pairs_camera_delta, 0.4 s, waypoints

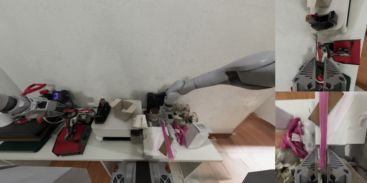R 225 286 737, 1 81 59, -100 -1 4, 42. L -493 120 541, -4 30 95, 5 95 -30, 36. Base. Camera 703, -1 -84 -54

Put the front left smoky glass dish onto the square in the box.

R: position x=+0 y=+1 z=-1 rotation rx=-0.3 ry=-0.5 rz=+0.1 grip=-10 | L: position x=+0 y=+0 z=+0 rotation rx=+0.0 ry=+0.0 rz=+0.1 grip=+1 | base forward=+0 left=+0 turn_left=+0.0
